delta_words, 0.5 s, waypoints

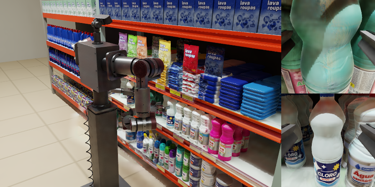R 177 690 1649, 78 9 63, 63 1 -78, 78. L 54 721 1959, 98 8 -16, -16 0 -99, 81. Camera 892, 0 34 94, 100 0 0

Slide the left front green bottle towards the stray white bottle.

R open 1 L right 3 tipaway 0 close 40
